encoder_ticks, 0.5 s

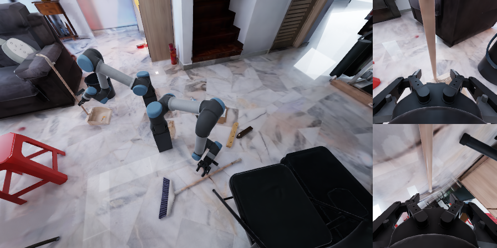R joints -234 -18 110 -169 -154 -34, 201 -675 92, -79 -45 -43, 12 -79 60, 85. L joints -21 -36 111 -216 -97 10, -686 405 272, -67 39 -63, 55 84 -6, 80. Camera -18 -997 1227, 21 59 -78, 93 -36 -2
-615,1841,3300,129,300,1662,85,1805,1640,3313,-409,946,2165,80

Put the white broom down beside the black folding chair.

-615,1841,3300,129,300,1662,85,1807,1609,3333,-398,944,2166,85
